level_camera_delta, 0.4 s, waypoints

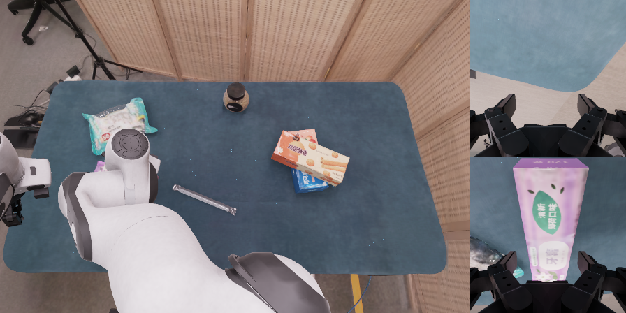R -356 749 227, -46 89 8, -21 -1 -98, 78. L -566 655 115, -45 88 -15, 34 1 -94, 78. Camera 838, 0 94 35, 100 0 0

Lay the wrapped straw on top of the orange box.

R501454503501501500501 L500500500500500500501
